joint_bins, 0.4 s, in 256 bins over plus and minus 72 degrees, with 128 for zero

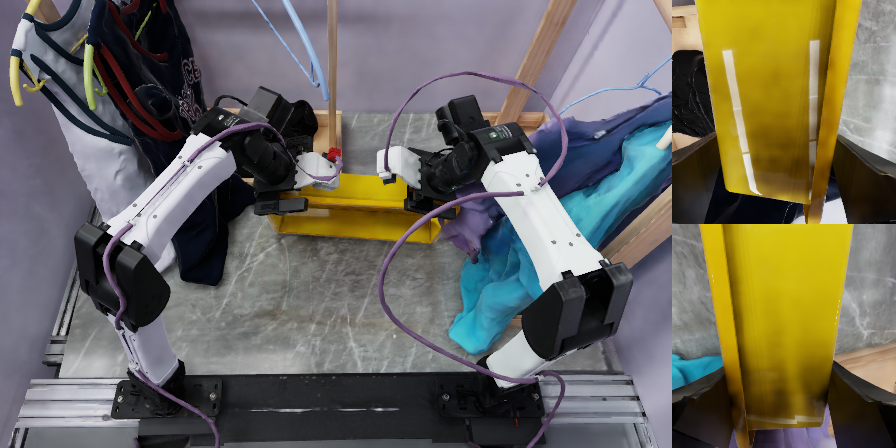R joints 16 90 90 -69 -17 -69, 325 -185 225, 26 39 -88, 96 -6 26, 64. L joints -31 103 103 -67 16 63, 347 88 220, 20 -42 -88, -97 6 -25, 87. Camera -181 -4 963, 52 -1 -86, 0 -100 1

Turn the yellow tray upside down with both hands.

128 128 128 128 128 128 67 128 128 128 128 128 128 255
